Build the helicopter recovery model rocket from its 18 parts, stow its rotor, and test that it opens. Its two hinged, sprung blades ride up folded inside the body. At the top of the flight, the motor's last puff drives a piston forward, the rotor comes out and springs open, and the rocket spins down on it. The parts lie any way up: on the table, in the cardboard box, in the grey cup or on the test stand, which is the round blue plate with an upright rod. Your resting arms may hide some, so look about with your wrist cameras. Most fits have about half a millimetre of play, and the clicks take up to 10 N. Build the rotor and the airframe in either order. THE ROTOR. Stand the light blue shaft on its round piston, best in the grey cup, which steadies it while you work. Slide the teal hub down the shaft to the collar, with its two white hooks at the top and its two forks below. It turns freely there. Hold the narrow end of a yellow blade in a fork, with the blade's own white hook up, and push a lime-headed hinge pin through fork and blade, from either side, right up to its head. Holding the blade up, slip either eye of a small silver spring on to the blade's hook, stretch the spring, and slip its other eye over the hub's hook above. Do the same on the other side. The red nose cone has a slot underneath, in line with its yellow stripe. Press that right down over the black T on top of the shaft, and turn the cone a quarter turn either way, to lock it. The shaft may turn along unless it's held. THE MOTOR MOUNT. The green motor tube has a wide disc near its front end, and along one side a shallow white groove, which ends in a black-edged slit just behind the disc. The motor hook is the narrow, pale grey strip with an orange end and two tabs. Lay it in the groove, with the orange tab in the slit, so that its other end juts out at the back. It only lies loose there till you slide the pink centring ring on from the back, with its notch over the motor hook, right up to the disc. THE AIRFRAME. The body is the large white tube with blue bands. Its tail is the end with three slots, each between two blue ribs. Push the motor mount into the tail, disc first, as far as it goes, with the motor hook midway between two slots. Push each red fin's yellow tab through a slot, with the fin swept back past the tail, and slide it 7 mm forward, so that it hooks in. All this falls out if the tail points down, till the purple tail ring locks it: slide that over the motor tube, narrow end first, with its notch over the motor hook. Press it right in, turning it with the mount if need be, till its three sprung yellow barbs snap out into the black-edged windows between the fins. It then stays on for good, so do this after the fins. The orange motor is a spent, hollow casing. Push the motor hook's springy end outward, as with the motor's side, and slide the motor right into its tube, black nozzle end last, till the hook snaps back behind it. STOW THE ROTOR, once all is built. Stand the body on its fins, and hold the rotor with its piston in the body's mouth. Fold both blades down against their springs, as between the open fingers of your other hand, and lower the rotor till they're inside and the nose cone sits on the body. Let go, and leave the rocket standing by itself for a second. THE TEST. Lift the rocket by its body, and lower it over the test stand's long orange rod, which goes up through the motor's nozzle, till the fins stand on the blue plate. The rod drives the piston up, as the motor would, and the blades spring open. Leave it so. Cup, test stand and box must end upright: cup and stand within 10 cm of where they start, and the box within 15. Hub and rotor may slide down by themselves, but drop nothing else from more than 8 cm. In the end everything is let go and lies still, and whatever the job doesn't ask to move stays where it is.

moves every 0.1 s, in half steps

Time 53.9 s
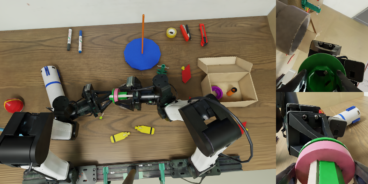C570 R475670310401513505508521597060 L471672311589508545487410541030

R490500493 L509498488502508500490
R490500491500496500490 L511496487502510498490
R490500491 L511498489502508500490
R492500494 L509498488500508500490
